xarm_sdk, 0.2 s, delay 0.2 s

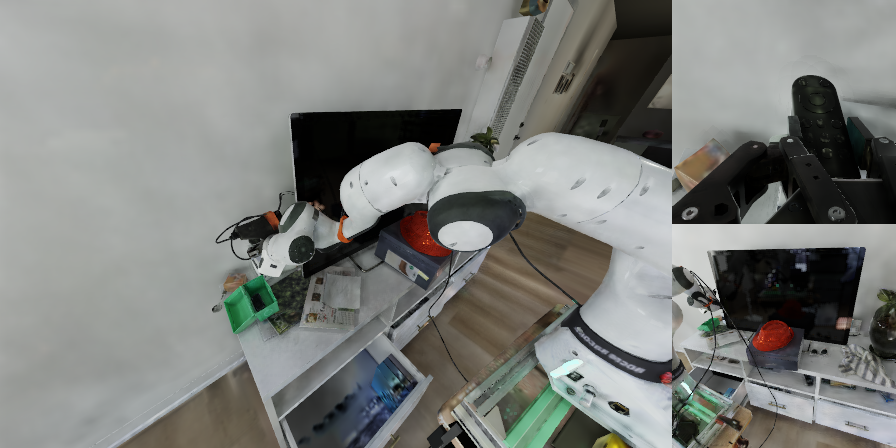R 534 -713 663, 21 -85 -49, -96 -28 8, 39. Camera 579 -36 1157, -40 -75 -53, -89 45 4
arm.set_servo_cartesian([534.3, -713.4, 662.8, 170.5, -60.5, -65.1])
arm.set_gripper_position(378)

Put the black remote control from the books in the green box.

arm.set_servo_cartesian([549.7, -651.9, 661.8, 172.7, -54.4, -70.8])
arm.set_gripper_position(0)
